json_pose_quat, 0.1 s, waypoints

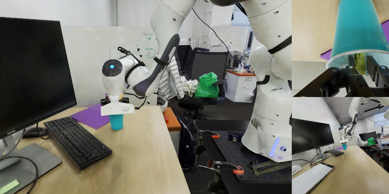R 620 -229 111, 13 -66 -74, 98 19 0, 25. Camera 456 562 469, 1 -94 -35, -100 -1 0
{"arm": {"position": [0.620, -0.229, 0.111], "rotation": [0.278, 0.593, 0.720, -0.229], "gripper": 0.025}}

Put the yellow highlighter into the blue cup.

{"arm": {"position": [0.618, -0.228, 0.112], "rotation": [0.275, 0.595, 0.721, -0.227], "gripper": 0.027}}
